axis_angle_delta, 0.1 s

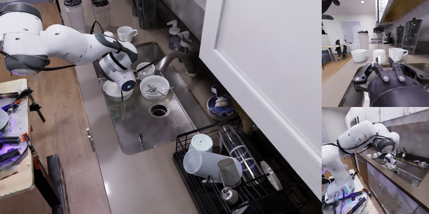R 604 243 64, 4 100 0, 100 -4 0, 42. Camera 404 -938 805, 26 65 -72, 93 -38 0

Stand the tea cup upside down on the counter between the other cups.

position: -1.9 -1.4 3.0; rotation: 0.06 0.23 0.97 1.2; gripper: 4.2
